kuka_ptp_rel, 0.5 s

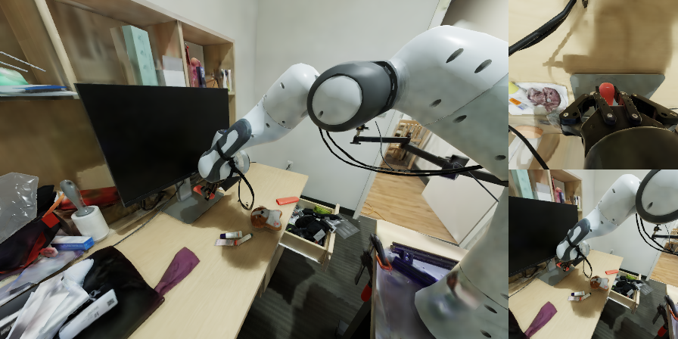R joints -1 60 -2 -79 15 158 -21, 796 -41 44, 33 5 -94, -14 99 0, 35. Camera 268 378 520, 49 -74 -45, -82 -57 4

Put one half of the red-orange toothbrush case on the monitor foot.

PTP_REL {A1 -0.04, A2 3.00, A3 0.00, A4 3.41, A5 -0.17, A6 -0.40, A7 0.31}
GRIP(0.1)
